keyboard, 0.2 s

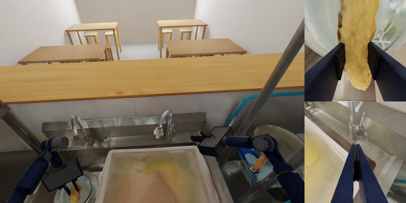R 200 635 448, -53 66 54, 72 0 70, 0. L -423 835 269, 18 93 -31, 86 1 52, 28. Base. Camera 1032, -1 65 76, 100 2 0

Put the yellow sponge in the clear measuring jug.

L> f21 w1 k1 x16
